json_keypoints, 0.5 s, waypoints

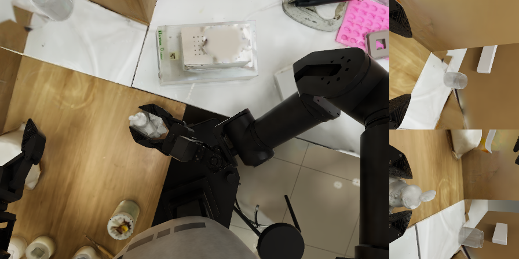R 295 8 45, 66 64 -39, 70 -72 0, 55. L 372 220 211, 80 -13 -59, -16 -99 1, 92. Camera 277 -105 710, -10 -4 -99, -34 -94 7
{"right": {"points": [215.7, -69.0, 91.6, 268.9, 35.0, 45.1, 321.0, -18.8, 44.8]}, "left": {"points": [276.4, 236.5, 281.6, 363.1, 165.0, 211.5, 380.7, 276.0, 210.2]}}

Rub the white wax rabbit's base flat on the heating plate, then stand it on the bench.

{"right": {"points": [194.1, -89.7, 105.3, 234.4, 27.5, 58.5, 312.6, -53.2, 58.5]}}
